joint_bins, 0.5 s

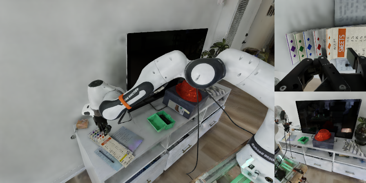R joints 33 68 22 -62 -29 127 -53, 540 -523 85, -3 -1 -100, -38 92 0, 42. Camera 644 51 731, -42 -74 -53, -89 46 5

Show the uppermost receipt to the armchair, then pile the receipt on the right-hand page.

128 128 129 128 126 129 129 120
